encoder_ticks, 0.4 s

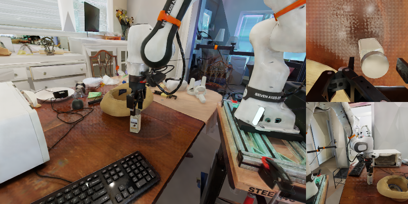R joints 26 25 -11 -136 14 161 6, 486 115 107, 0 0 -100, 5 100 0, 70. Camera 264 665 421, 24 -88 -41, -95 -30 8
2340,2329,1925,505,2202,3874,2119,70

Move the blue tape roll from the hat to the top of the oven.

2356,2288,1905,495,2177,3845,2139,70
